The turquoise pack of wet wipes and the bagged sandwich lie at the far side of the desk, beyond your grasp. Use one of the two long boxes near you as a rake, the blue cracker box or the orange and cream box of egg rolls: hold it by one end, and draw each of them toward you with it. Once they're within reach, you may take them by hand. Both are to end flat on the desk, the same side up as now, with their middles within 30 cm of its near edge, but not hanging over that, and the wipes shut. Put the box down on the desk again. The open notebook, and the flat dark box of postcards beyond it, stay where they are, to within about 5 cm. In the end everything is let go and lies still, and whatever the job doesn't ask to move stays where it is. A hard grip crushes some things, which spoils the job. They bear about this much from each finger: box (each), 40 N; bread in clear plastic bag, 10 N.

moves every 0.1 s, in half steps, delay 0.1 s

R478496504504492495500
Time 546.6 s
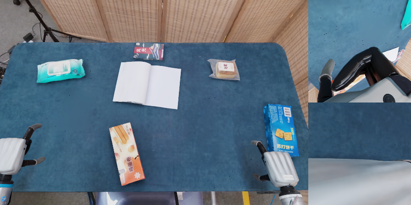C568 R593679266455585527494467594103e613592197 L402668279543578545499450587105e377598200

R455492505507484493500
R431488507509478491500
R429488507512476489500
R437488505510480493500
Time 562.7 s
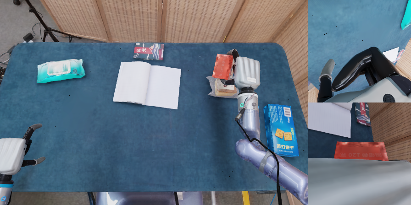C568 R568651344448564556514441580081e594607232 L402668279543578545499450587105e377598200

R493502449
R496502449
R492500437
R494502450
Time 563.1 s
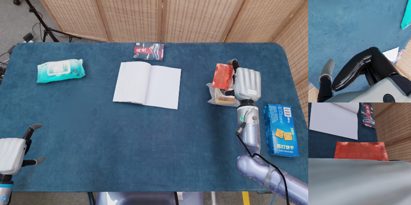C568 R566651333448564557514441580081e599607227 L402668279543578545499450587105e377598200

R494500450
R491500435
R491500450
R493500449
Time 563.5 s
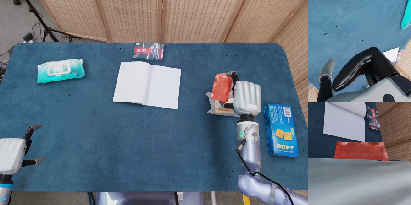C568 R563651322448564556514441580081e602608222 L402668279543578545499450587105e377598200

R491500435
R491502450
R491502450
R488500435
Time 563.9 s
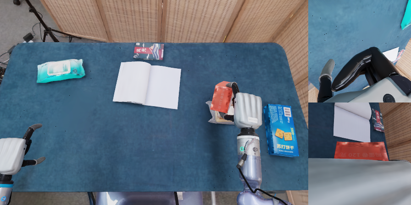C568 R562650311449564557514441579081e604609217 L402668279543578545499450587105e377598200

R487502448
R491502453
R488502445
R491504460
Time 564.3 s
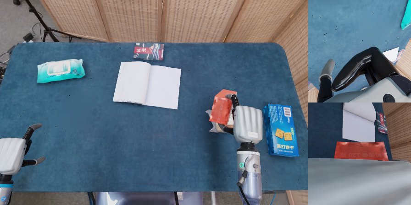C568 R560650301449564557514441579081e605611212 L402668279543578545499450587105e377598200

R493502473
R495502472
R496498488
R500492507
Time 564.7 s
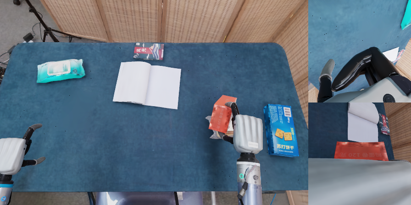C568 R559650295449564557514441579081e606612209 L402668279543578545499450587105e377598200

R501468519
R502446523
R500460514
R501486504
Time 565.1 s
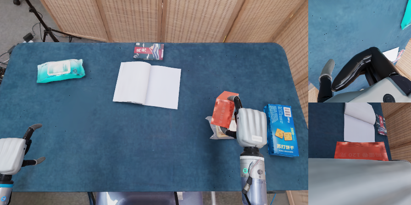C568 R559644298448564557514441580081e607608211 L402668279543578545499450587105e377598200

hold
hold
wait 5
R481496501504494495490
R462492502507488490490
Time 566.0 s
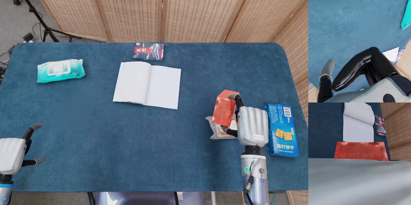C568 R559642299448564556513441580081e607607212 L402668279543578545499450587105e377598200

R441492503512480486490
R432492504514476482490
R452496502510482486490
R453498499510484486490
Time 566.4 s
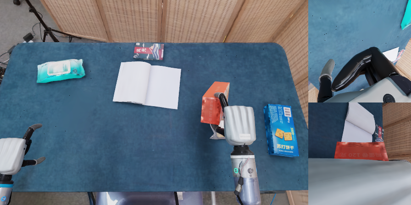C568 R548640300447565555497434575081e605608215 L402668279543578545499450587105e377598200

R440500499512480482490
R450500499509482489490
R452502498510482486490
R440506496513480481490
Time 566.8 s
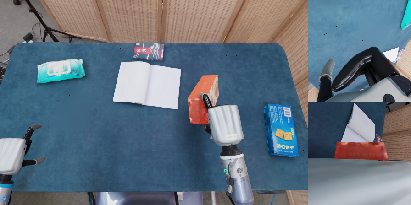C568 R538639300447566553481430568081e603609219 L402668279543578545499450587105e377598200

R449504494508484487490
R451510493508484487490
R441512493512478482490
R450512492507482485490
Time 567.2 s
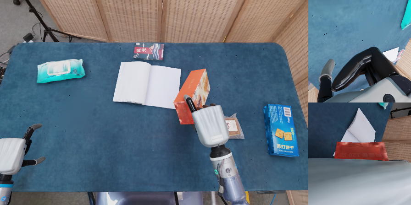C568 R527640299448568552464428559081e600610223 L402668279543578545499450587105e377598200

R453510492508484487490
R439516490512480482490
R449514490508482484490
R450514489507482485490
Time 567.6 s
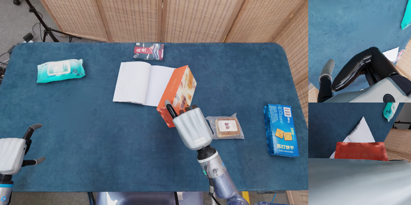C568 R516642297449570550449429548081e596610228 L402668279543578545499450587105e377598200

R441518490510480480490
R450516489508484484490
R452518488508482487490
R443524486510478483490
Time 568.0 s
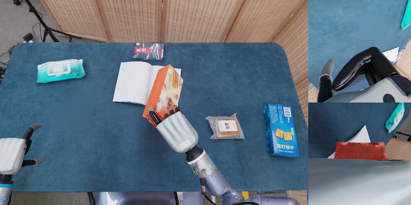C568 R506645295451573548436433537081e593610232 L402668279543578545499450587105e377598200

R452520488507484485490
R453520487508484484490
R444528484512480482490
R452524485507482485490
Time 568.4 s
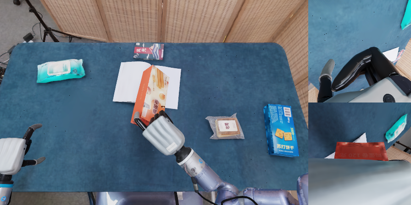C568 R496649293453575547424439523081e588609237 L402668279543578545499450587105e377598200

R455524485507482485490
R448530486512480482490
R457528484508484484490
R456528483508482484490
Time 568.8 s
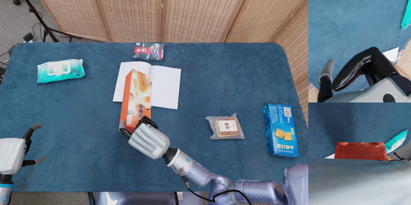C568 R486654289456578545416447509081e582609242 L402668279543578545499450587105e377598200

R448534483512478482490
R458528483508484484490
R461530484508484484490
R451538483509480481490
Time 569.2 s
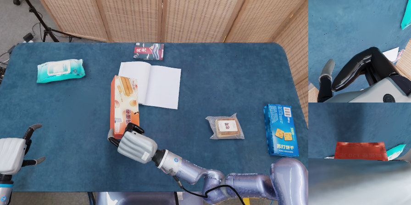C568 R477659286459579545410457494081e576608245 L402668279543578545499450587105e377598200

R460532482507482485490
R463532482507482485490
R456542483509480479490
R463534482506484484490
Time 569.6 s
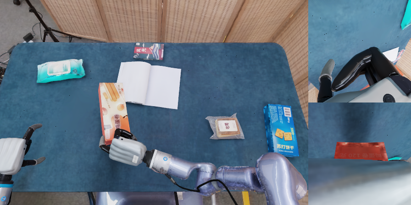C568 R468666283463582544407469480081e568607249 L402668279543578545499450587105e377598200

R466536483507482485490
R461548484508480480490
R467540482506482484490
R468542483507482485490
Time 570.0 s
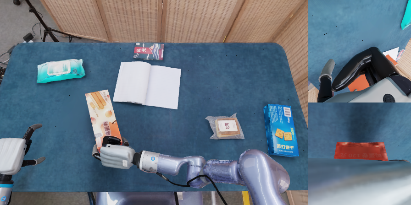C568 R460674279468584543408481467081e559606251 L402668279543578545499450587105e377598200

R464550484509480481490
R467544482506482484490
R474536484505484487490
R480534490505486487490
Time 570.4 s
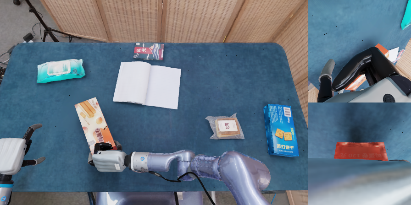C568 R454683276472586542411493455081e550606252 L402668279543578545499450587105e377598200

R481532487505488489490
R488520494504494495490
R495518496
R500520500
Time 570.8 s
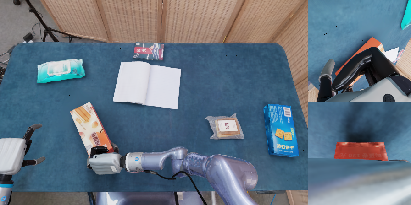C568 R451688275474587542414499449081e544608251 L402668279543578545499450587105e377598200

R502520499
R500516500
R500514500
R499510498
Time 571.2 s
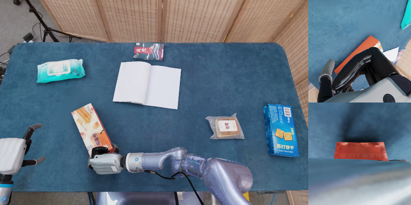C568 R451691275474587542414499449081e543611250 L402668279543578545499450587105e377598200

R500512497
R502516499
R502516499
R502510499
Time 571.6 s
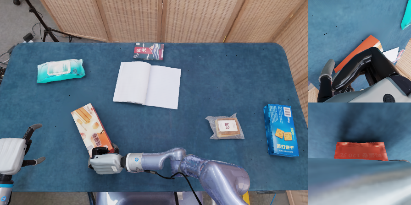C568 R451693275474587543414499449081e542613249 L402668279543578545499450587105e377598200

R503506498
R503506498
R502504499
R502504499
R502504499
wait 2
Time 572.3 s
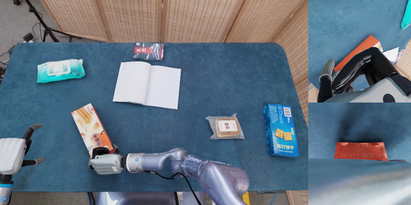C568 R451694275474587542414499449081e542613248 L402668279543578545499450587105e377598200

hold
hold
R500500500500500500527
R500500500500500500527
R500500500500500500519
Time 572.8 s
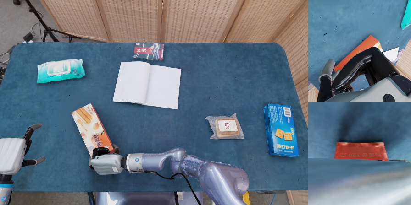C568 R451694275474587542414499449088e542613248 L402668279543578545499450587105e377598200

R500500500500500500505
hold
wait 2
L512502499501504509500
L523504498504506517500
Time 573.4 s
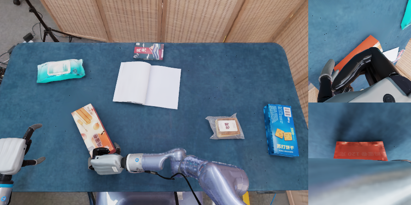C568 R451694275474587542414499449096e542613248 L402668279542579545501450587105e377598201

L541504495506512523500
L548506495505514528500
R502484496 L553506494507514530500
R506468491 L553508494507514527500
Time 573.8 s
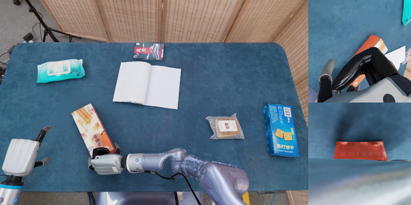C568 R451694274474587542414499449096e542612249 L409669278529584546518448584105e378601202

R509448491 L551510493507514527500
R512438489 L551508493507514530500
R532444500 L547508493504512527500
R552454514500500503500 L543510494504512522500
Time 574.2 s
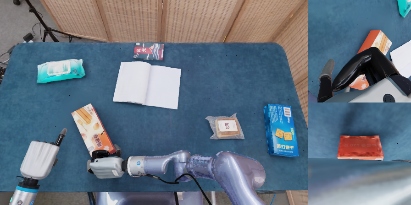C568 R454684271474587542414499449096e548604253 L419671277513587548537451579105e379604203

R556464519 L535508494503510518500
R557474514 L535508494503510518500
R564478513500498503500 L535510494505510521500
R560482516 L535510494504510519500
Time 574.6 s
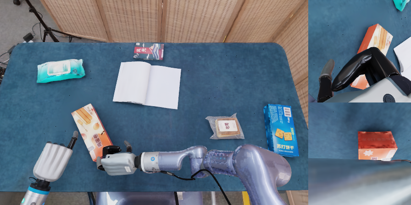C568 R465678274473587541414498449096e556597254 L425672276502586551550455574105e381607205

R560484516 L535510494503510518500
R565484515 L535510494504510519500
R562486515 L534510493504508519500
R560488516502500499500 L534510493504508519500
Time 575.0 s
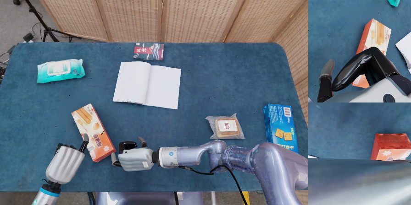C568 R478675277472587541414497448096e564593253 L431674275491584554561462569105e382610206

R566488517 L537512493502510520500
R564490518 L534512493501510519500
R563490516 L533512494501510519500
R566490517502500499500 L531514492504510522500
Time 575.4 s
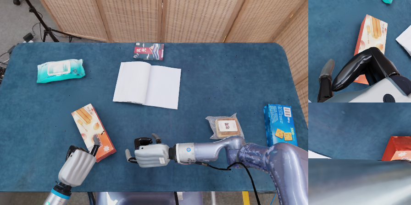C568 R491673280473587541414497448096e570590252 L437676274482580557571471564105e384613207

R563490516 L531514492503508518500
R554492513 L534518493502510520500
R543494511502500499500 L534518493503510525500
R529494509 L529514492500508517500
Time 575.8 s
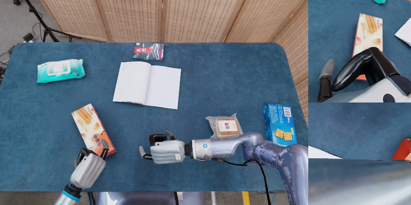C568 R503672282473587541414498449096e574589251 L443679273472574561579482558105e386617208

R513496505 L524514493500506514500
R504498502 L521514495502506516500
L521516492499506513500
L517512496501506512500
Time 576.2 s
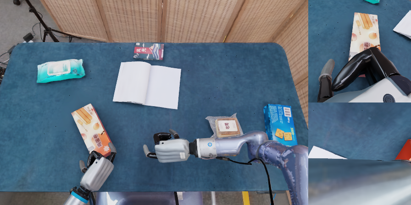C568 R505672283474587542414499449096e575589250 L448681272466569564584491554105e388620208

L514508495500504507500
L512508496500504507500
L512510496501504509500
L512510496501504509500
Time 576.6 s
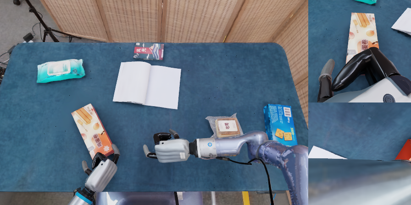C568 R505672283474587542414499449096e575589250 L450683271463566566586496552105e389621209

L509510496500504507500
L506506498
hold
hold
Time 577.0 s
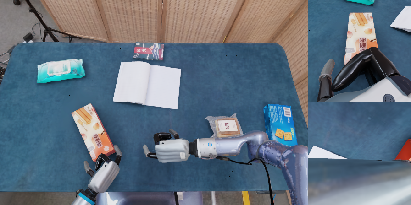C568 R505672283474587542414499449096e575589250 L451684271462564567587500550105e390622209

hold
L501510502
L499518506498498501500
L499524508
L500524510
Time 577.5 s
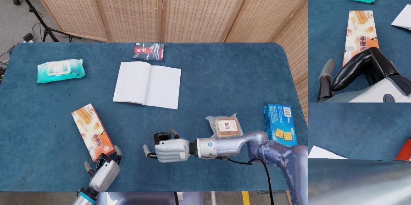C568 R505672283474587542414499449096e575589250 L451687271461564566586500550105e391623209

L499522508
L500518507
L499514506
L499512506
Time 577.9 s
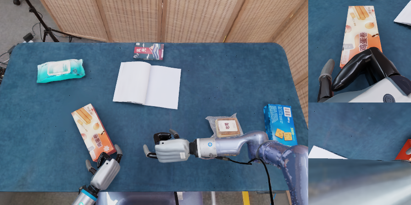C568 R505672283474587542414499449096e575589250 L451691273461564566586501551105e393625210

L499512506
L501508504
L501506504
L500504503
